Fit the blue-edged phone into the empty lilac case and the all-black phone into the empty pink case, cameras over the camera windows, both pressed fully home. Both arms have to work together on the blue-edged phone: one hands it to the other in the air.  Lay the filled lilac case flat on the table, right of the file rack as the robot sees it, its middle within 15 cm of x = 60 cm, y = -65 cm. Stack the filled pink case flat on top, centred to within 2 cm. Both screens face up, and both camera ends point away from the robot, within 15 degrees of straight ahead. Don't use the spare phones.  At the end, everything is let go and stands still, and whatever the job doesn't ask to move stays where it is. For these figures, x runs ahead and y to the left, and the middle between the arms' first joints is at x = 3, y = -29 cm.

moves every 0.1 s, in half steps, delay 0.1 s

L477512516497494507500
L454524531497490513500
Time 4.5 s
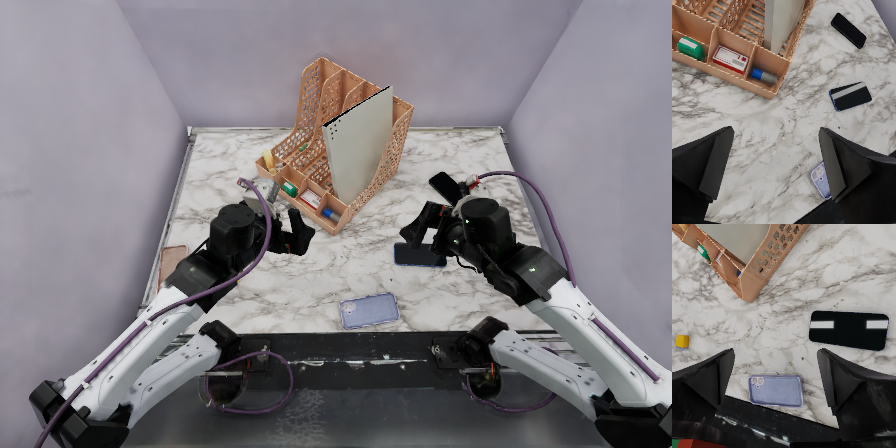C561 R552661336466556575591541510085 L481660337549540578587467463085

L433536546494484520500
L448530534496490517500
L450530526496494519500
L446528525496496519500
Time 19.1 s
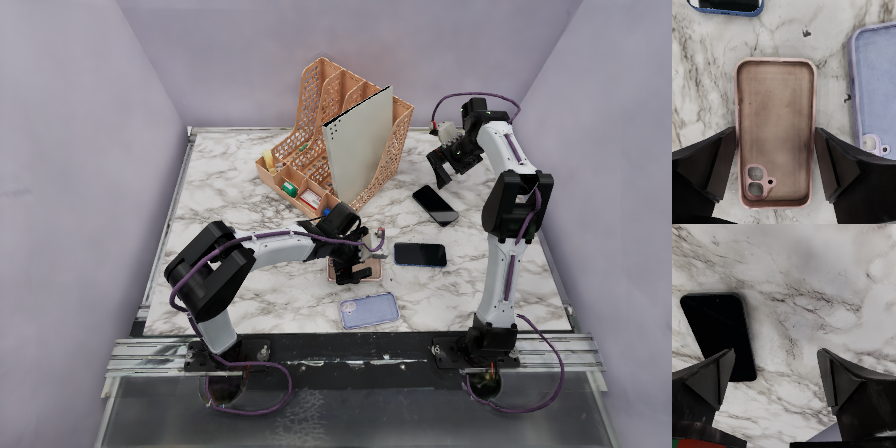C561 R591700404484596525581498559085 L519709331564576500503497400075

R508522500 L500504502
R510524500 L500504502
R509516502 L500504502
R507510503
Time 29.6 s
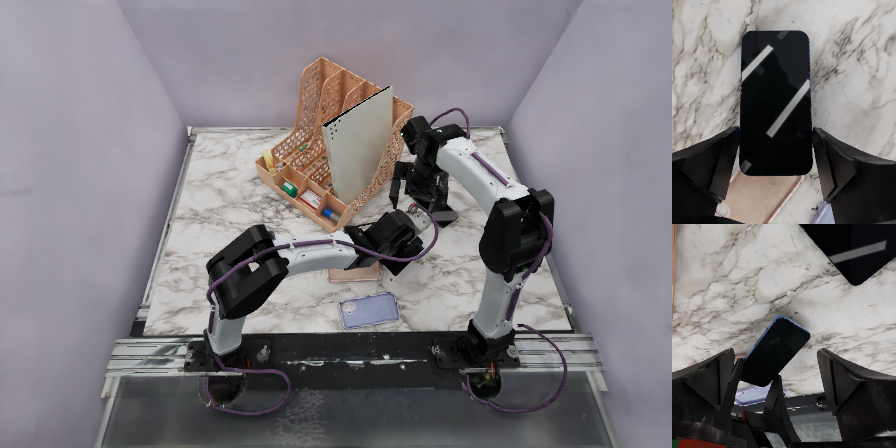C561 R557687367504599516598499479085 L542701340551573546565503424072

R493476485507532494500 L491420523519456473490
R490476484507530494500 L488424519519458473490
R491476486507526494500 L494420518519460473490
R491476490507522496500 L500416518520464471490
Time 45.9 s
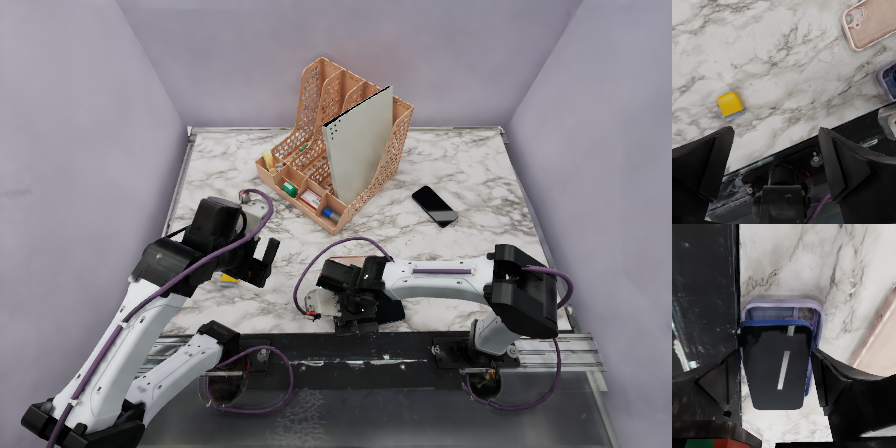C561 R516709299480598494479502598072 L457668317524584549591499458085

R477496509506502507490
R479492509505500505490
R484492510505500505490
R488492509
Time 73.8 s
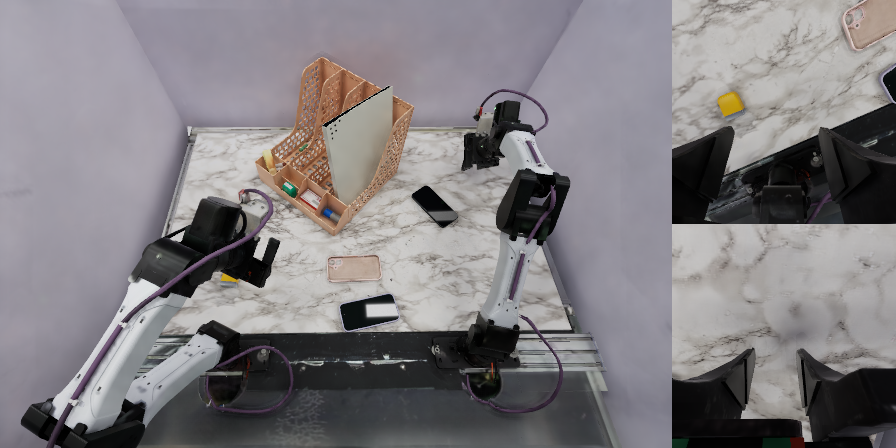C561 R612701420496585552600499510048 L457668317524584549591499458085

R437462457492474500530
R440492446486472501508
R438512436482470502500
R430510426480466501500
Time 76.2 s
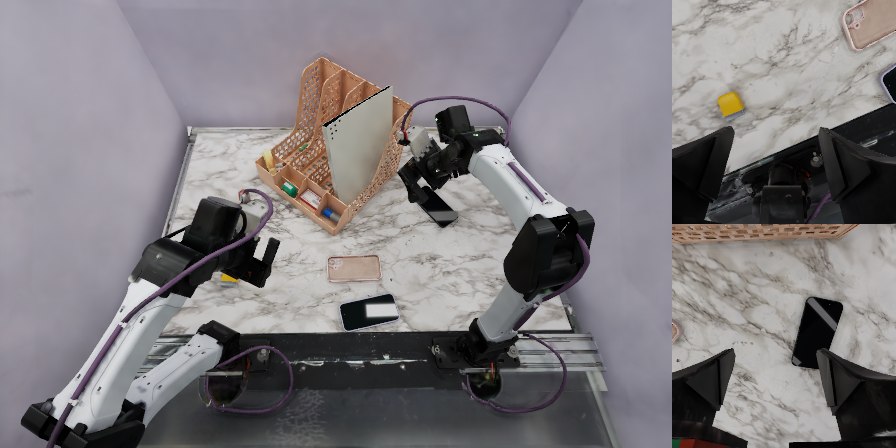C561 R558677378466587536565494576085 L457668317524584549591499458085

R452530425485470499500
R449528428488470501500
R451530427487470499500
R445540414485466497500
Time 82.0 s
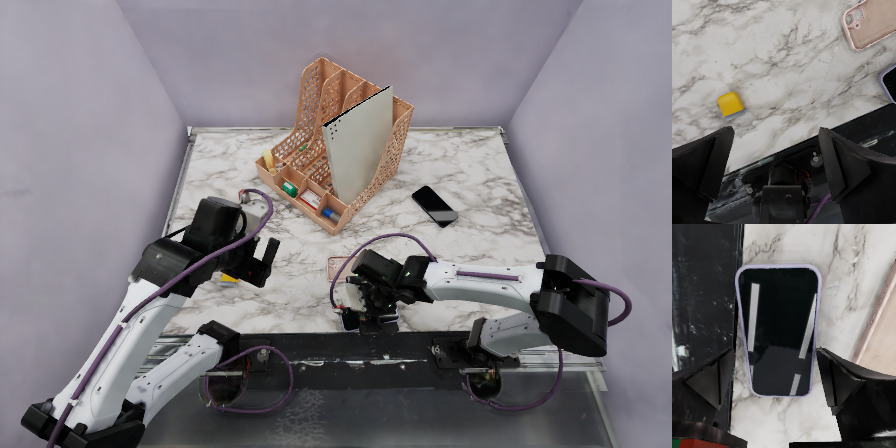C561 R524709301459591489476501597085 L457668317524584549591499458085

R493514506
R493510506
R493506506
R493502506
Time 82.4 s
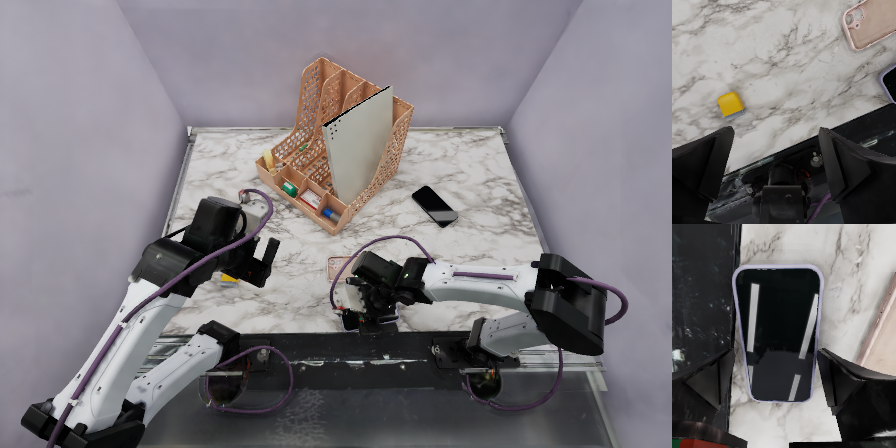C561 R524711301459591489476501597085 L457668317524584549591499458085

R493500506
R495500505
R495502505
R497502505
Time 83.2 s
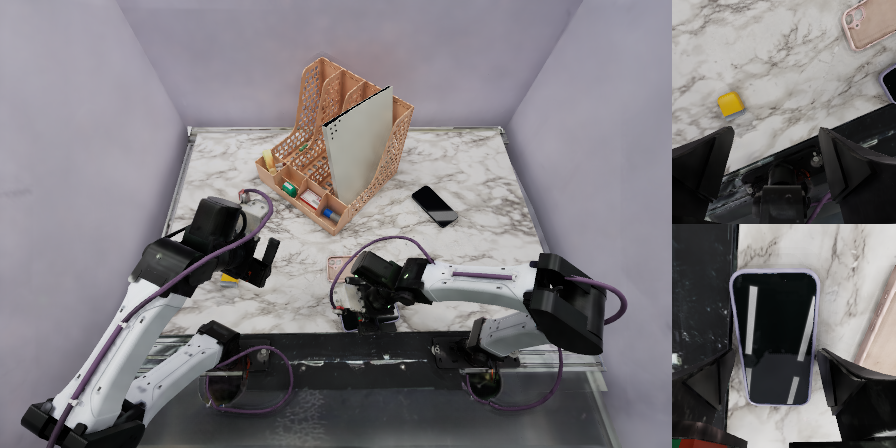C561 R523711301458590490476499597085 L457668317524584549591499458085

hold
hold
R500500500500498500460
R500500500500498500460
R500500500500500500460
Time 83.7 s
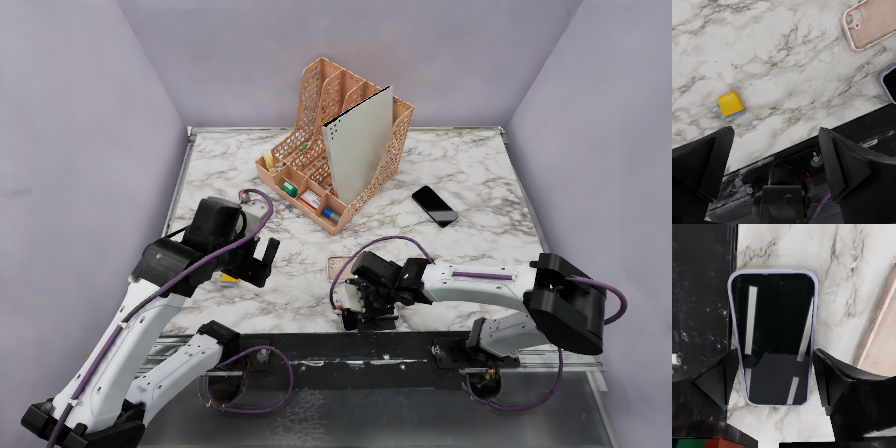C561 R523711301458590490476499597075 L457668317524584549591499458085

R502500500500500500460
R502500500500500500460
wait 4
R502472500
R502446500
R506408517500504500490
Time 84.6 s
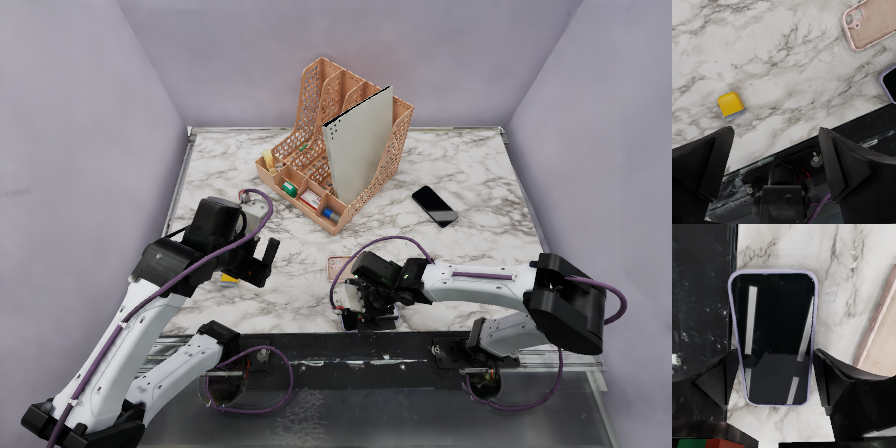C561 R523711301458590490476500597075 L457668317524584549591499458085

R505372540500510502490
R505370567503518505490
R517392576501522504490
R534422568498522498490
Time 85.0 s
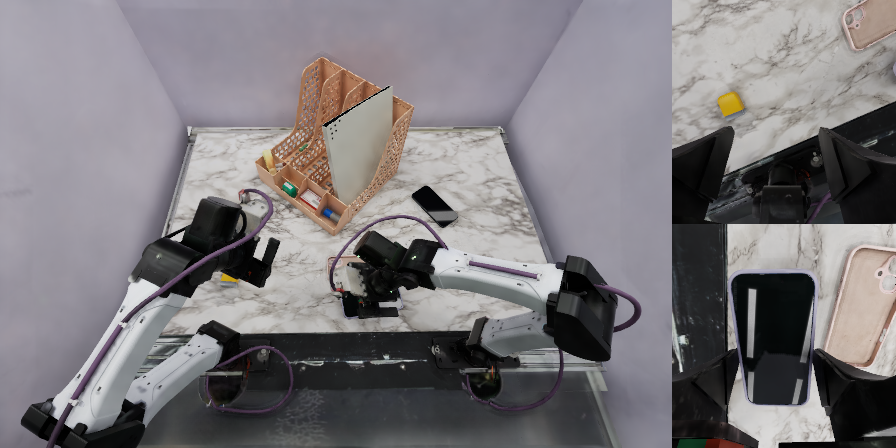C561 R523697308457590494482498598075 L457668317524584549591499458085

R532450542495514497490
R527450545498514498490
R520450553498516502490
R523442573499522504490
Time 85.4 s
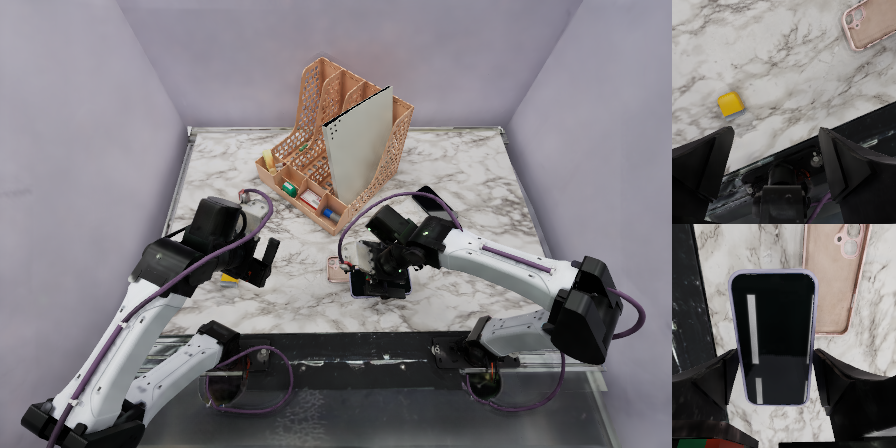C561 R529691317459591497492499600075 L457668317524584549591499458085

R514450560501518504490
R514454560499520504490
R516458560498522502490
R521454575498528502490
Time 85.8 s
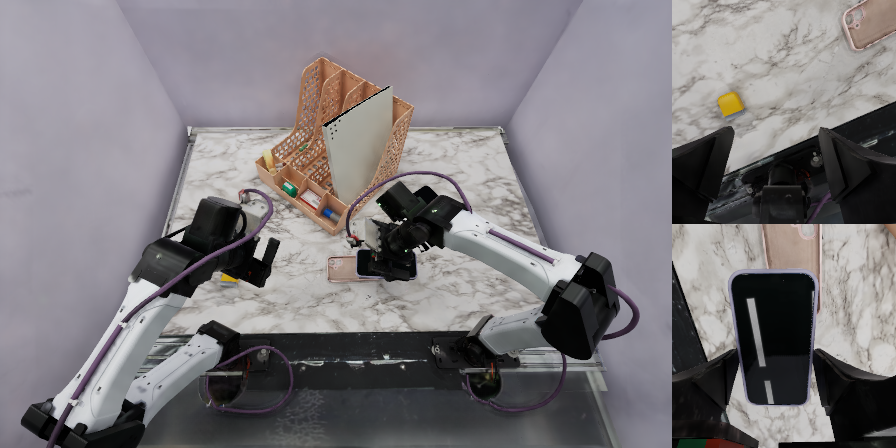C561 R533686327459591502504500600075 L457668317524584549591499458085

R515458566501522504490
R515460566501524504490
R519462565500526502490
R525460581500532502490
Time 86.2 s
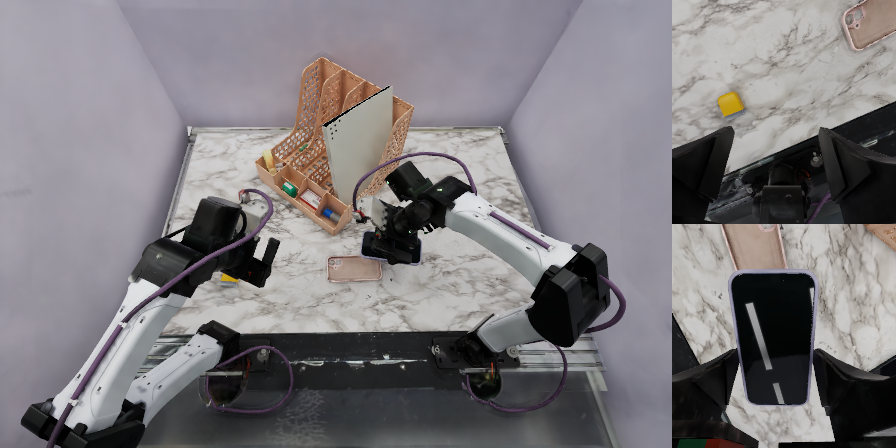C561 R536683337459591506516500599075 L457668317524584549591499458085

R531460591503536503490
R533464593503538503490
R537466590502540502490
R541468589500540502490
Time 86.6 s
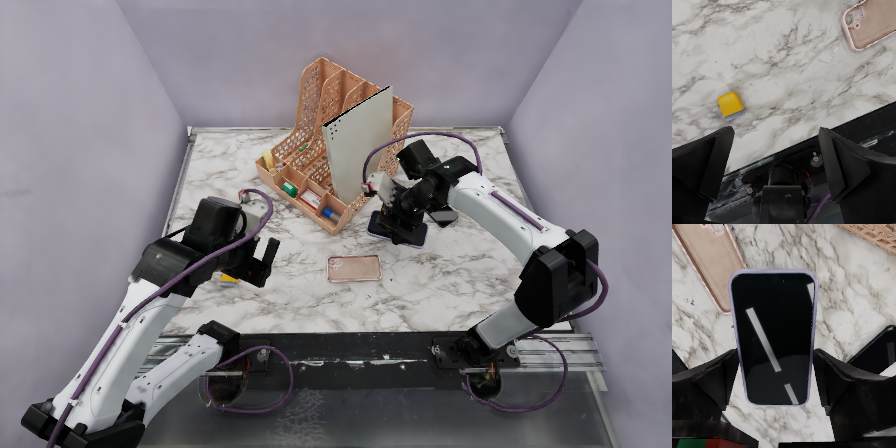C561 R541681350460591513531500595075 L457668317524584549591499458085

R545470588502540500490
R551472589502542500490
R537474561502532500490
R540476561502532500490
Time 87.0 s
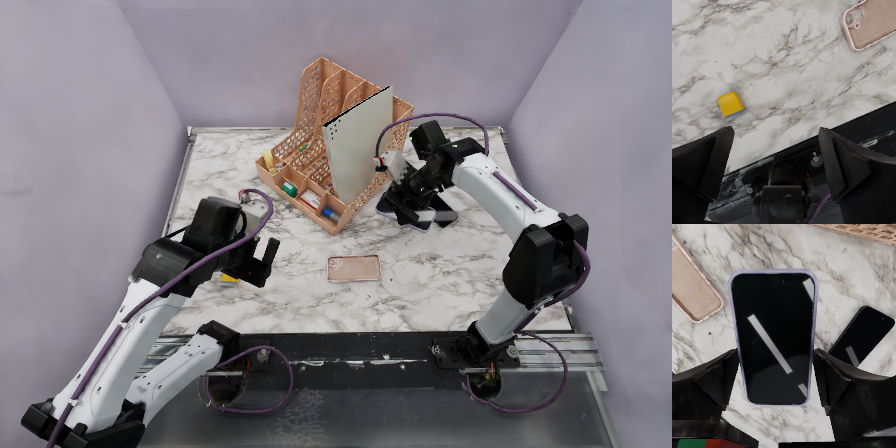C561 R548680363463591519547501588075 L457668317524584549591499458085

R547476561502532502490
R556476575504536501490
R548478565506532501490
R551480560504532499490
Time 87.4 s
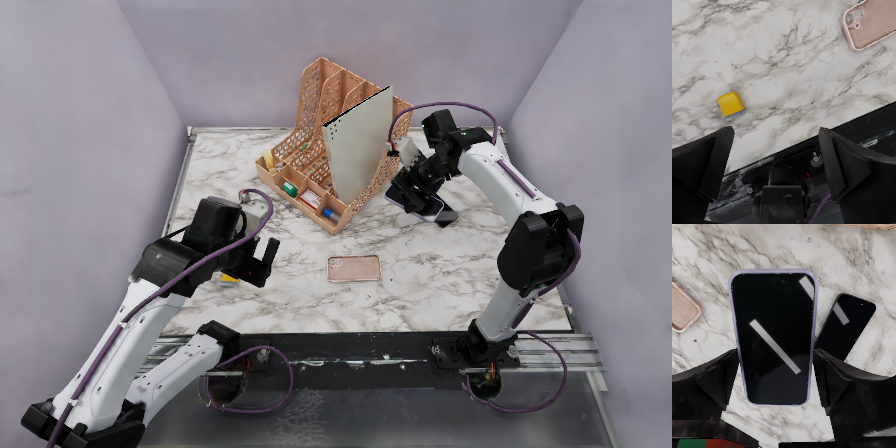C561 R555680372466591523559502581075 L457668317524584549591499458085

R551480560504532499490
R560478575506536501490
R555480561506532501490
R560484556506532499490
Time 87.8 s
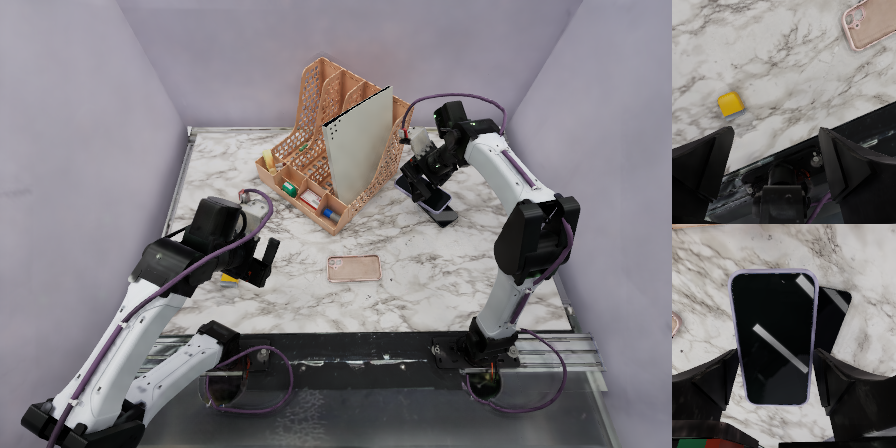C561 R563681380469591527569502573075 L457668317524584549591499458085

R560484556506532499490
R567482569508536500490
R560482556508530500490
R565486553506532499490
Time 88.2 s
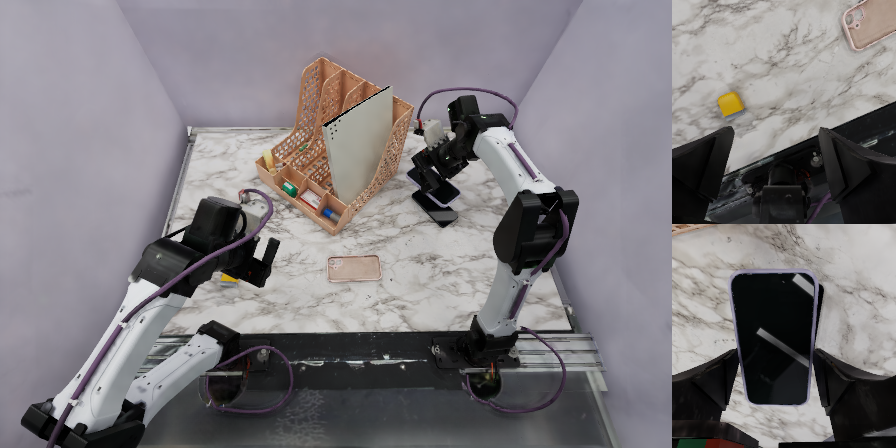C561 R572682387473591530578502563075 L457668317524584549591499458085

R566484555508532498490
R573484567508534500490
R561484554508530498490
R566490548506530499490
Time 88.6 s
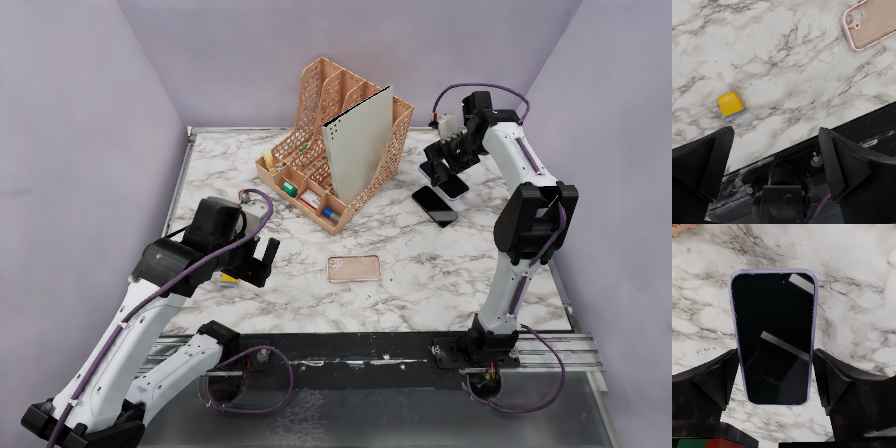C561 R581684394477591534585502553075 L457668317524584549591499458085

R568490546506532499490
R575490557508534498490
R566486548508530498490
R570494546507532496490
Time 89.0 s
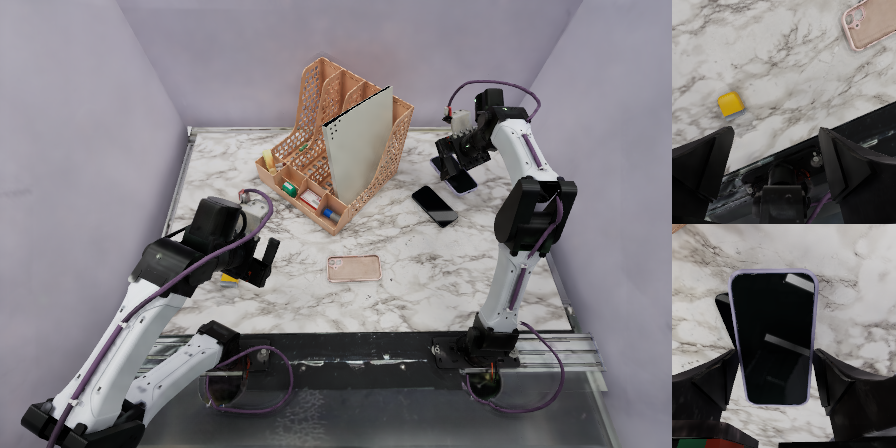C561 R591687400482591536591502542075 L457668317524584549591499458085

R568496546506532499490
R575498557508534498490
R563494549508530498490
R564504545505530497490
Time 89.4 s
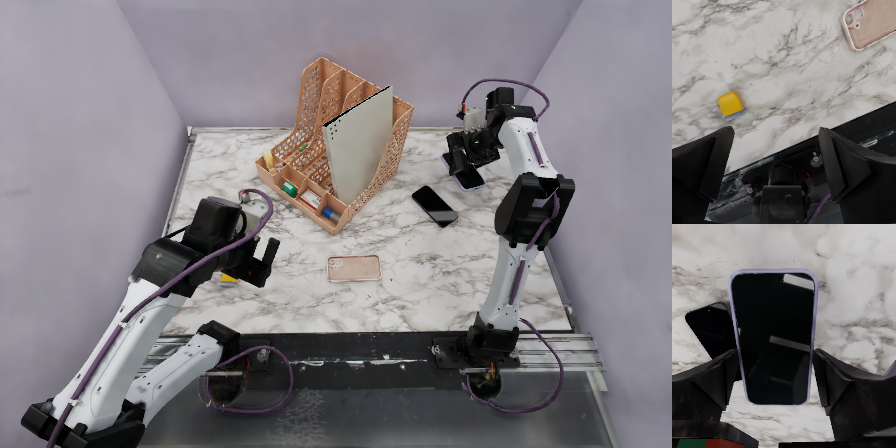C561 R600690407486591538595501531075 L457668317524584549591499458085

R561510543505532497490
R564512557507534496490
R553506545507528496490
R552518537507526496490
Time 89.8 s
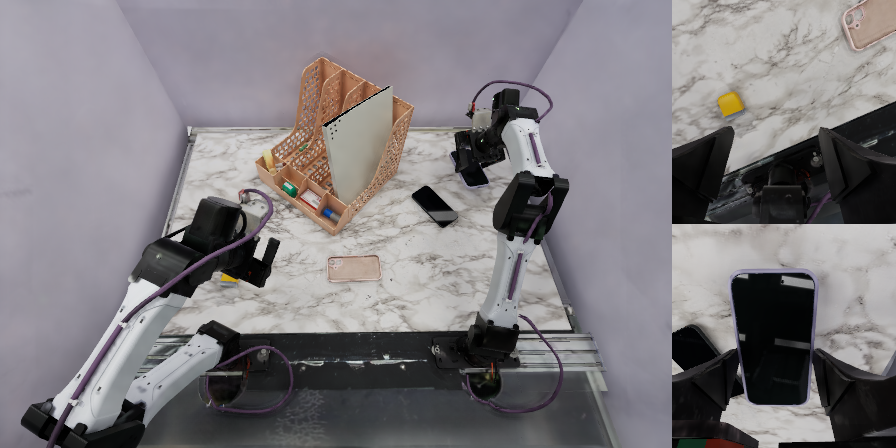C561 R608696413491591540598501520075 L457668317524584549591499458085

R545524525505524497490
R539522528510522498490
R536528533510520498490
R533524527509516496490
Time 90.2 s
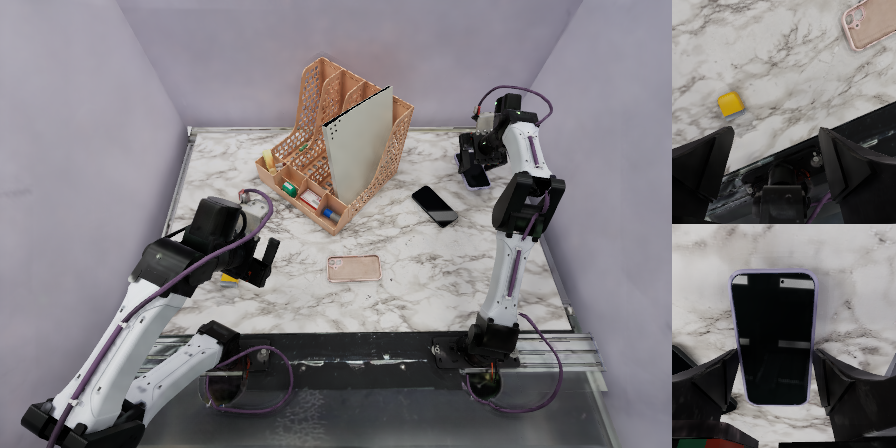C561 R613702415494592539599501512075 L457668317524584549591499458085

R526520525509514496490
R519512522509512496490
R517500521511510495490
R517496523511510495490
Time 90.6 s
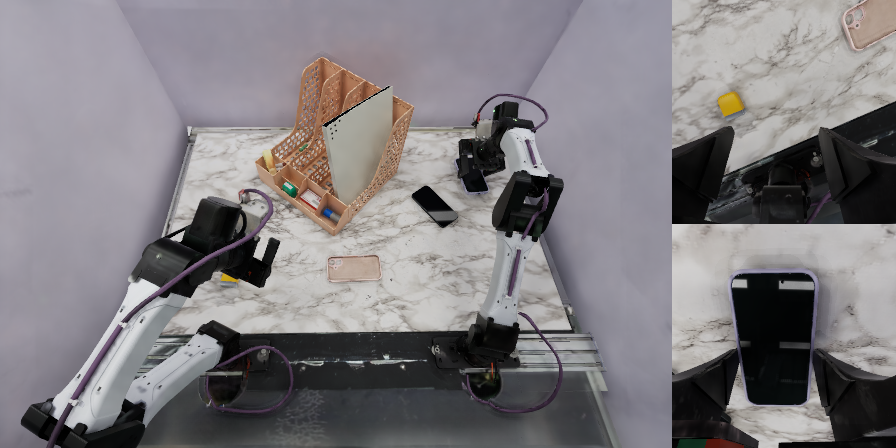C561 R614708415495592538600502510075 L457668317524584549591499458085

R517498521511508495490
R517490521511508495490
R515492521511508495490
R517492519511508495490
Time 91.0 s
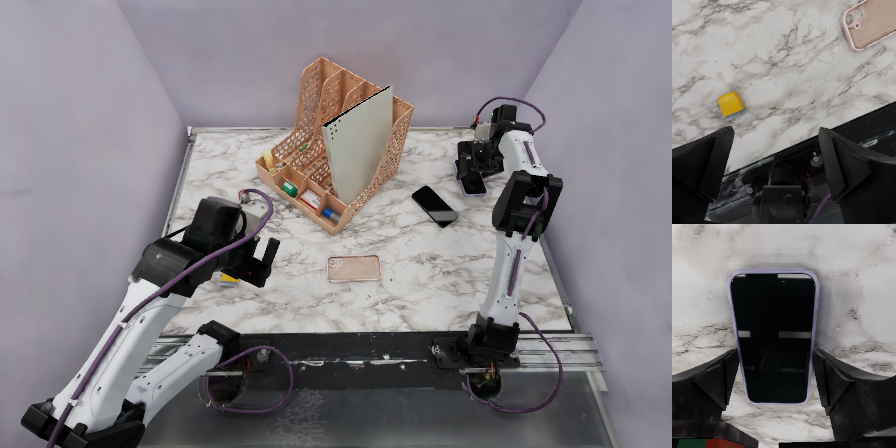C561 R614711415495592538600502509075 L457668317524584549591499458085

R517492519511508495490
R515494521511508495490
R517496521509508496490
R515496519509508496490
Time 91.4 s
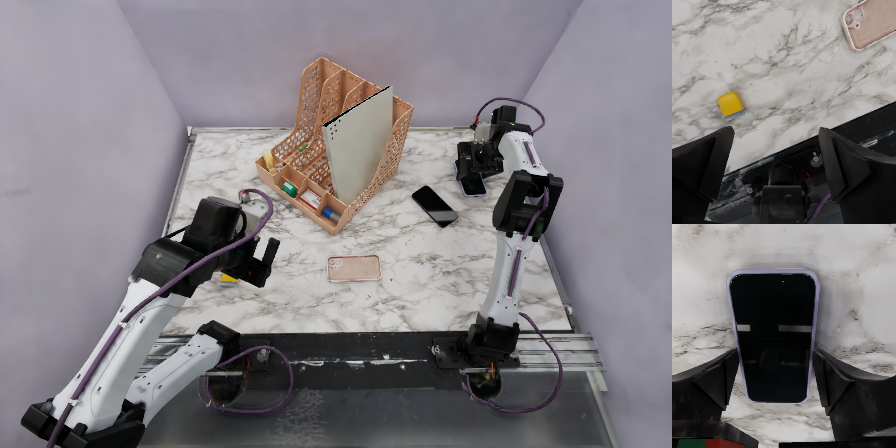C561 R614711415495592539600501509075 L457668317524584549591499458085

R517496519509508496490
R517496519509508496490
R515496519509508496490
R517496519509508496490
R515496519509508496490
R517496519509508496490
R517496519509508496490
R515496519509508496490
R515496519509508496490
R517496519509508496490
R517496521509508496490
R517496519509508496490
R515496519509508496490
R508498508504504499514
R500500500500500500511
R500490500500500500511
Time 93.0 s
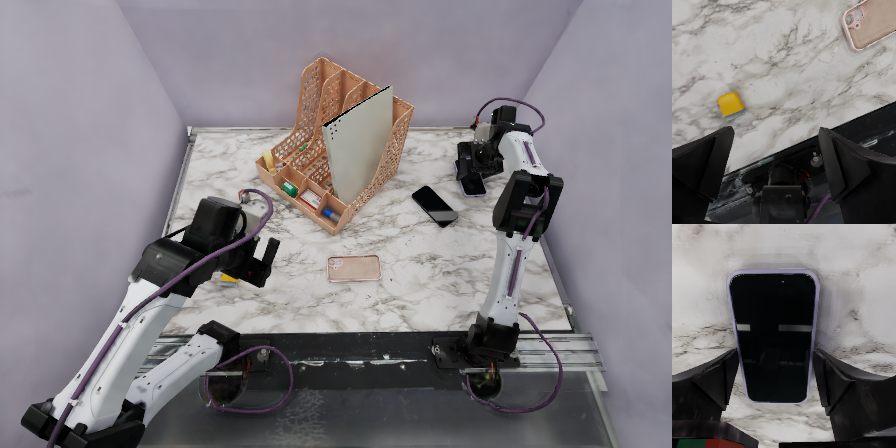C561 R614711415495592539600501509079 L457668317524584549591499458085

R500480500
R500460500
R500438502
R476430493500490498500
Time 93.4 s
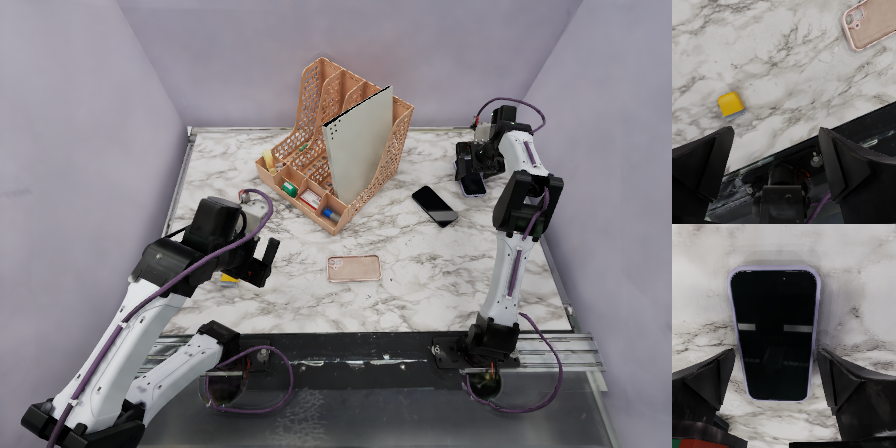C561 R614709415495592539600502509085 L457668317524584549591499458085

R450438477497480497500
R431458458491474498500
R416454447491466496500
R411436451499464496500
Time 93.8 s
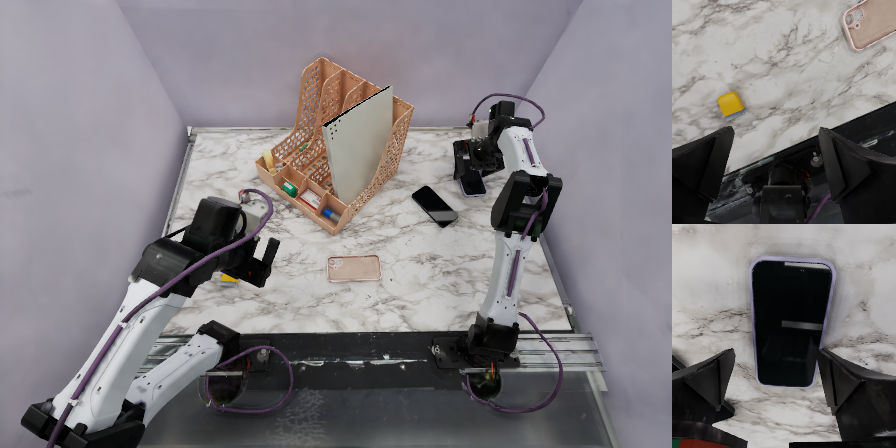C561 R609707412492594534599502517085 L457668317524584549591499458085

R416428454503462495500
R423430450505462495500
R427440451507462494500
R430452444505462495500
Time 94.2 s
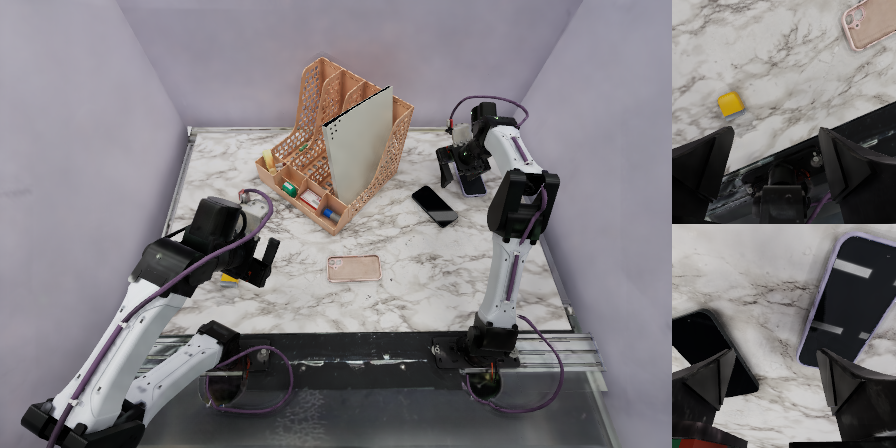C561 R596703403488595528594502535085 L457668317524584549591499458085

R434458445505464497500
R442458454510466498500
R450460462510472498500
R460460470512476497500
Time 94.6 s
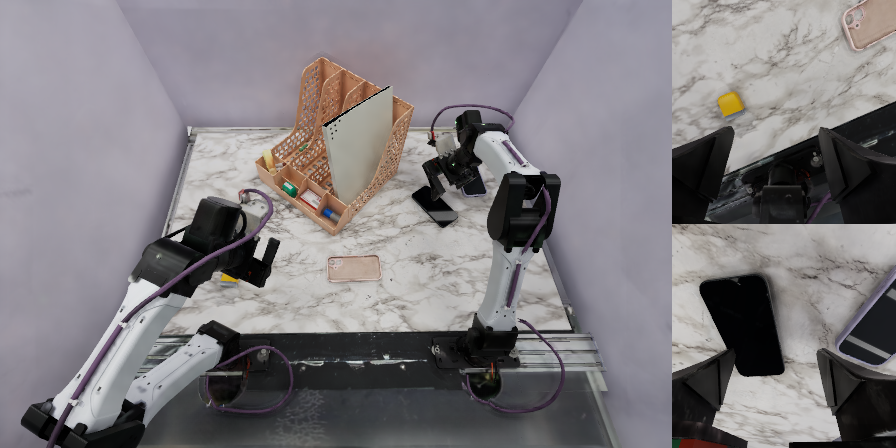C561 R586703392484596521586503551085 L457668317524584549591499458085

R467460483512480499500
R476474493512486499500
R484482502510492500500
R487488507510498500500
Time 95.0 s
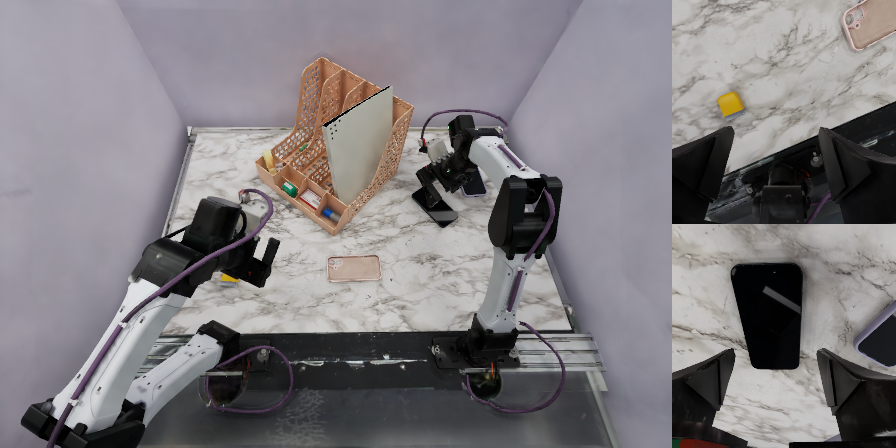C561 R581702388483596520581502559085 L457668317524584549591499458085

R490484509510498500500
R490484510510500500500
R490484510510500500500
R490488509510500500500
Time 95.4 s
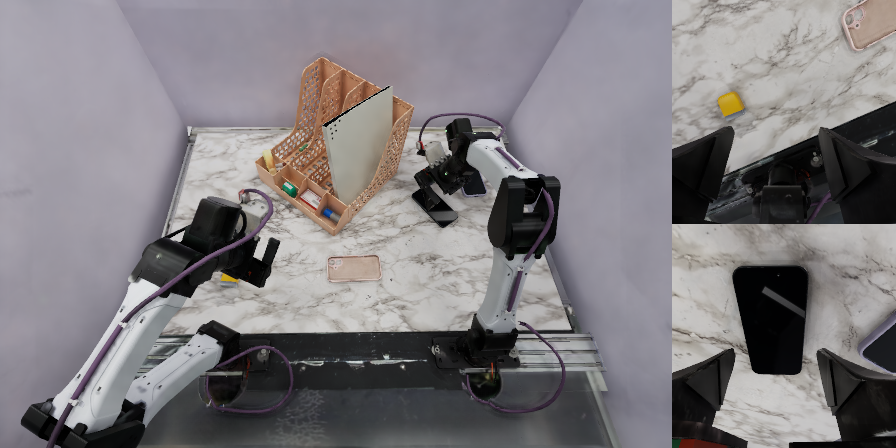C561 R581704388483596520580502560085 L457668317524584549591499458085

R490490509508500500500
R490486509508500500500
R492478512508502500500
R494478510508502500500
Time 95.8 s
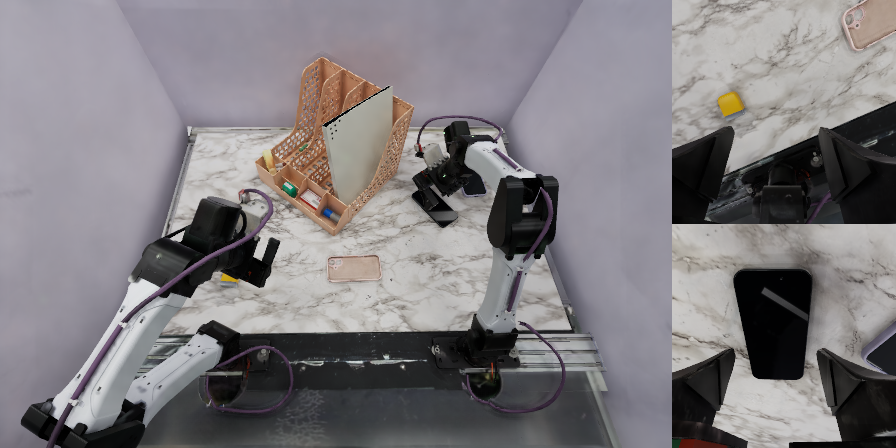C561 R580706388483596521580501560085 L457668317524584549591499458085

R494478508506502501500
R494478508506502501500
R493478506506502501500
R495478507506502501500
R497478507506502501500
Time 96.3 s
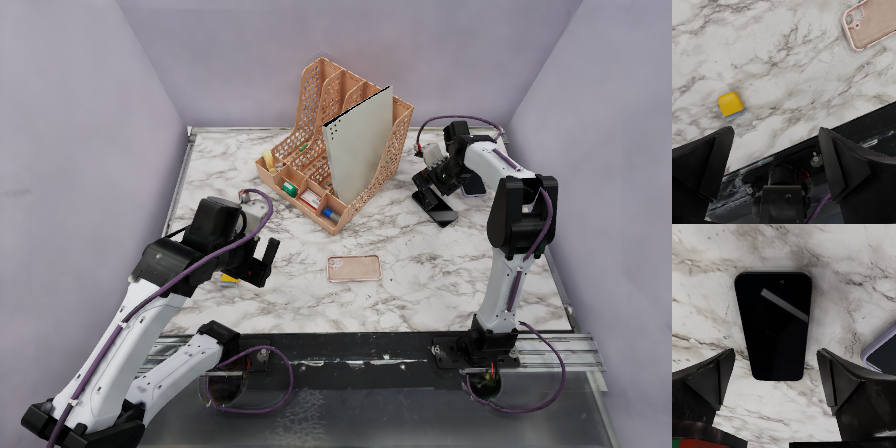C561 R579706388482596521580501561085 L457668317524584549591499458085

R499480506506502501500
R501484506
R501492504
hold
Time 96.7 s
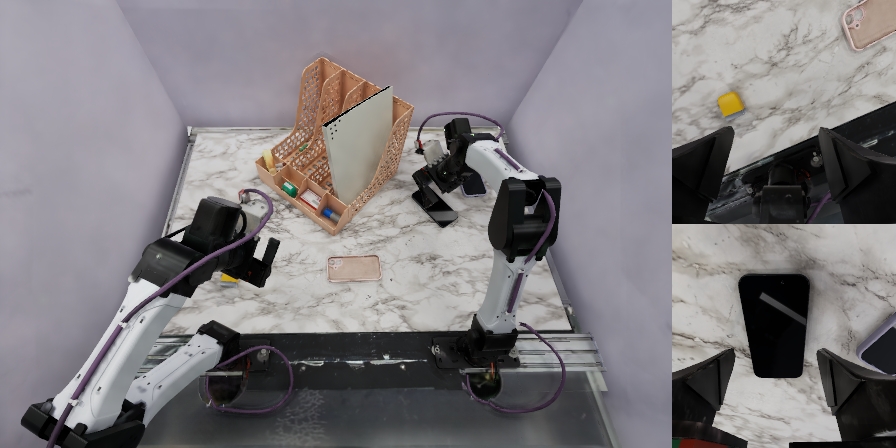C561 R579703389482595524580500560085 L457668317524584549591499458085

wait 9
R497512505
R494522508
R494530510
R494538508
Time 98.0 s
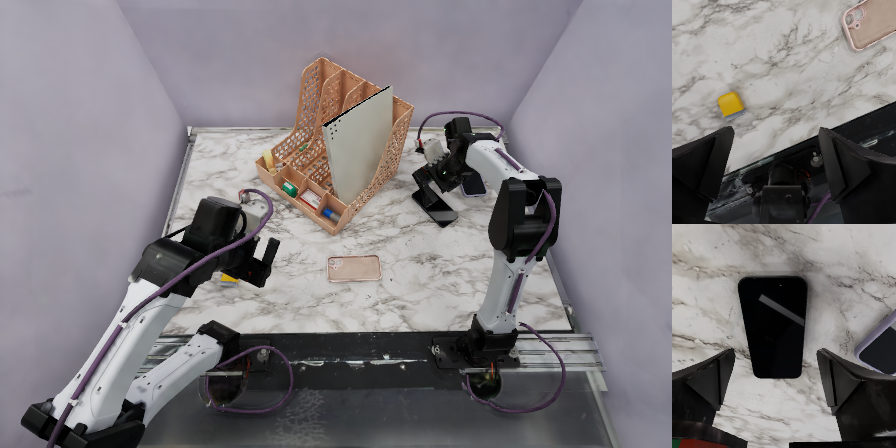C561 R579702389482595526580499560085 L457668317524584549591499458085

R495540503
R497544497494500499500
R498548492491500498500
R500548490491500498500
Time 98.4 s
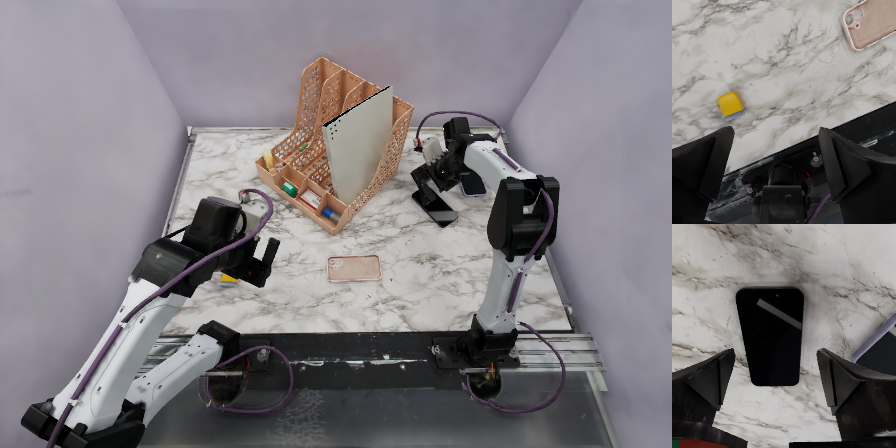C561 R578703391482594528580498560085 L457668317524584549591499458085

R499550488491500498500
R499550488491500498500
R499548488491500498500
R500546490491500498500
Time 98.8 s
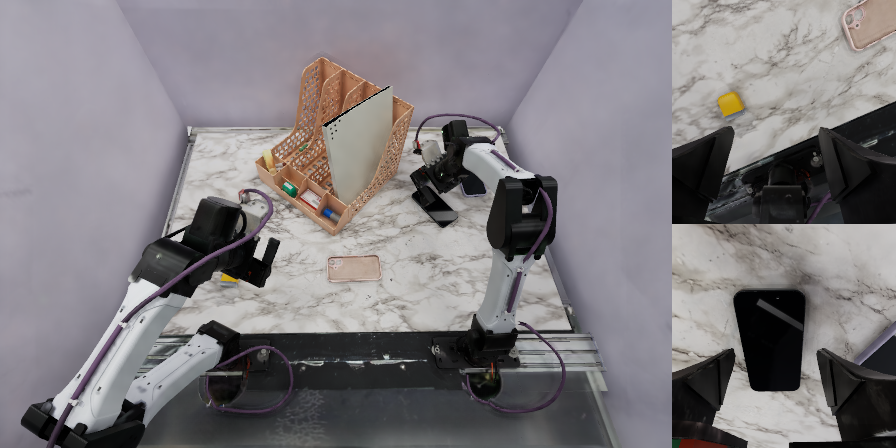C561 R578706391482594528580498560085 L457668317524584549591499458085

R499546488491500498500
R501544487491500498500
R501540485491500498500
R501536487491500498500
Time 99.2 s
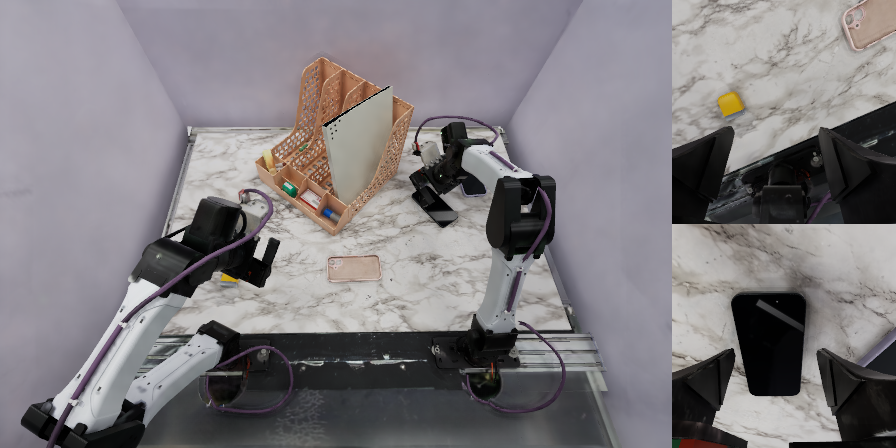C561 R578707392482594528580497560085 L457668317524584549591499458085

R501534485491500498500
R501534485489500498500
R501534485489500498500
R501530485491500498500
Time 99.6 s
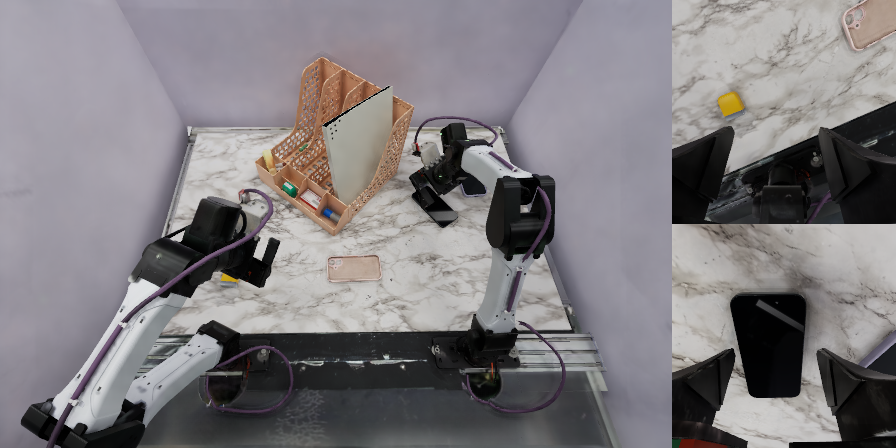C561 R578709392482594528580498560085 L457668317524584549591499458085

R499520488494500499500
R501506494
R498496502
R499496504
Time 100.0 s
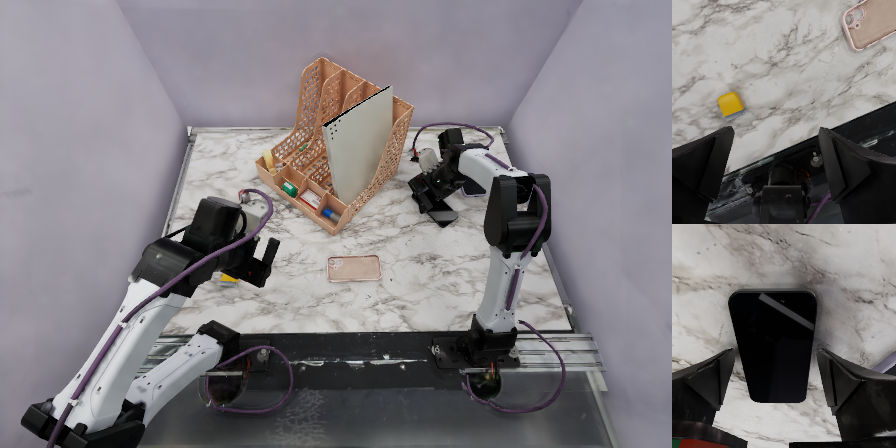C561 R578712389483596524580500560085 L457668317524584549591499458085

R499496504
R499496504
R499496504
R499496504
R499496504
R501496504
R501496504
R501496504
R498496502500500500460
R498496502500498500460
R499496504500498500460
R500496502500500500460
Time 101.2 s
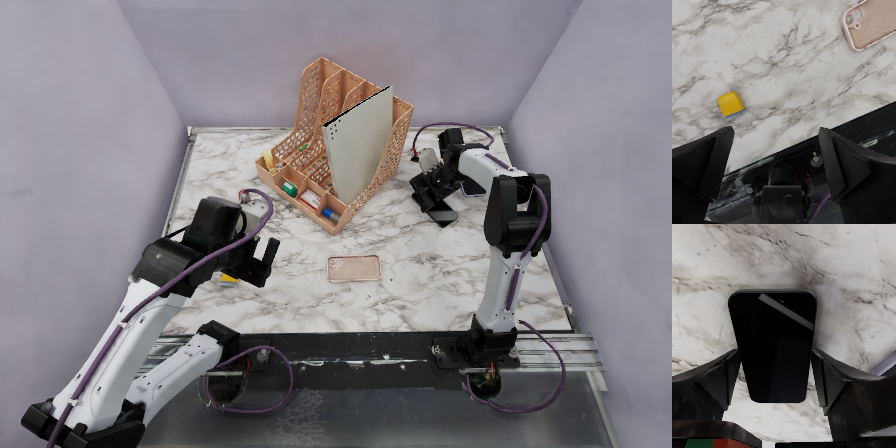C561 R578712390483596524580499560072 L457668317524584549591499458085

R500496502500500500460
R500496498500500500460
R500496498
R500496498
hold
R502496498
R502484498
R500470498
